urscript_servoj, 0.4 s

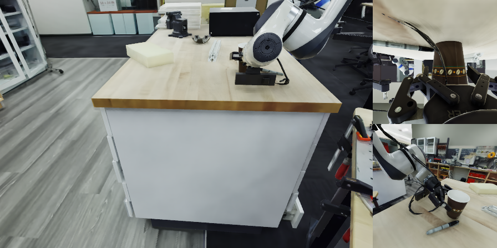R joints -49 29 46 -136 -117 105 149, 556 -215 57, 40 -83 -37, 90 44 0, 88. Camera 276 635 332, 47 -67 -57, -83 -56 -2
servoj([-0.8581, 0.5120, 0.7946, -2.3654, -2.0507, 1.8355, 2.6002])
rq_move(0)

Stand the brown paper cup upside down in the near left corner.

rq_move(46)
